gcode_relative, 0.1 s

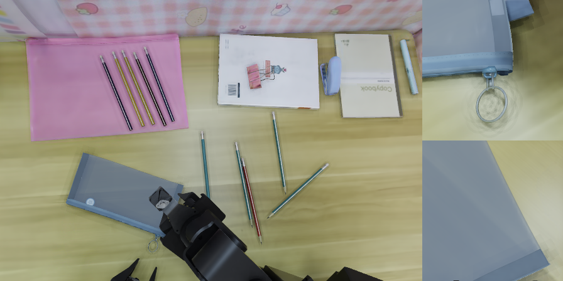R 379 -12 66, 42 41 -81, 68 -73 -1, 34. L 263 54 44, 61 -33 -72, -48 -87 -1, 35. Camera 403 -47 624, 17 -7 -98, -6 -100 6

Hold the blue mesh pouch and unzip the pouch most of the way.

T1 G91 G1 X0.4 Y-0.1 Z0.4 A0.0 B0.0 C0.0 S35.3
T2 G91 G1 X0.0 Y0.0 Z0.0 A0.0 B0.0 C0.0 S35.2
